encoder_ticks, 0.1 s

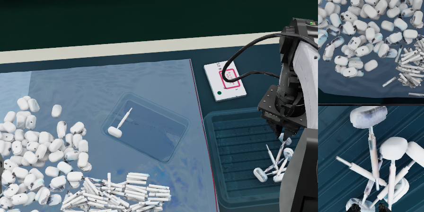R joints -14 130 116 -85 6 26, 386 -293 93, -17 -6 -98, -62 -77 16, 13. L joints 13 78 99 -85 6 11, 274 229 312, 45 0 -90, 0 -100 0, 94. Camera 55 -13 805, 51 -5 -86, -9 -100 0
1890,3522,3365,1083,2120,2338,13,2197,2931,3172,1083,2119,2178,94

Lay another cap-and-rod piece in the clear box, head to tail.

1888,3499,3362,1057,2140,2327,13,2197,2931,3172,1083,2119,2178,94
